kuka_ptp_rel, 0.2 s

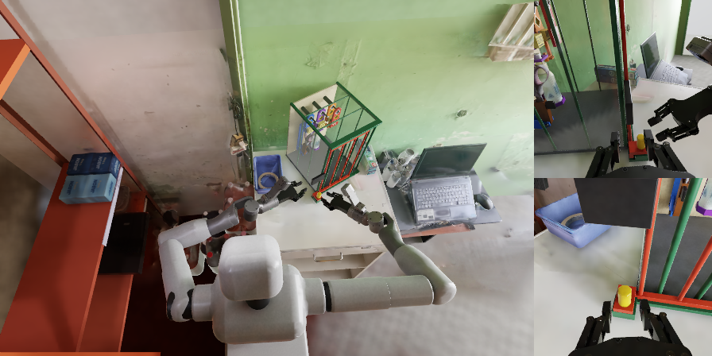R joints 48 90 -79 -100 72 -9 25, 462 -310 79, 69 61 -39, 66 -75 1, 34. L joints -61 22 76 -101 -67 17 12, 463 -190 182, 48 -86 -17, -88 -48 0, 30. Camera -133 -25 1241, 52 -1 -85, -5 -100 -1

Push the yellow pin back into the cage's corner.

R: PTP_REL {A1 0.01, A2 0.69, A3 0.01, A4 -0.31, A5 0.18, A6 -0.11, A7 0.34}
R: GRIP(33.8)
L: PTP_REL {A1 0.03, A2 0.08, A3 0.03, A4 0.01, A5 0.00, A6 0.03, A7 -0.02}
L: GRIP(30.7)
